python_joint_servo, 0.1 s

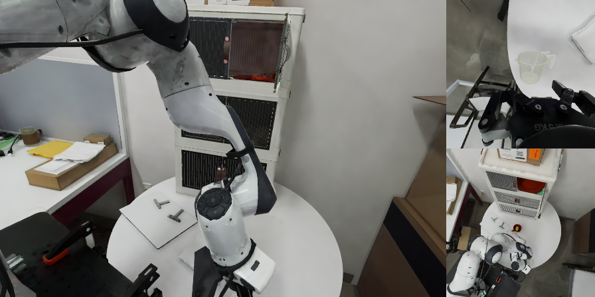R joints 8 66 -28 -118 143 165 -88, 366 -277 105, 18 -28 -95, 84 55 0, 87. Camera 18 -353 685, 80 43 -41, 50 -86 6
arm.servo_j([0.144, 1.144, -0.484, -2.056, 2.493, 2.874, -1.533])
arm.gripper.move(0.087)

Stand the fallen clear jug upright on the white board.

arm.servo_j([0.134, 1.217, -0.474, -1.991, 2.510, 2.866, -1.525])
